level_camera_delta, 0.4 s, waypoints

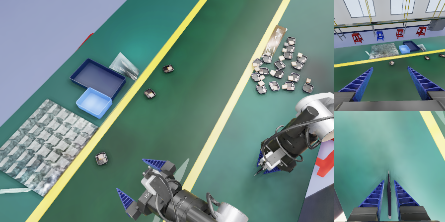R 331 909 301, -34 90 -26, -61 0 79, 31. L -96 718 219, -76 29 59, 62 2 79, 103. Camera 925, 0 86 51, 100 0 0

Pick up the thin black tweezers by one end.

R500502499500499499469
